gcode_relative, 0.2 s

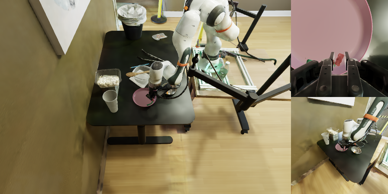R 448 324 20, 5 -1 -100, -67 -75 -3, 25. Camera 464 1075 1037, 3 -60 -80, -100 -5 0

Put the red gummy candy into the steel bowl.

G91 G1 X-1.2 Y0.2 Z-2.1 A-0.1 B0.4 C-0.1 S0.5
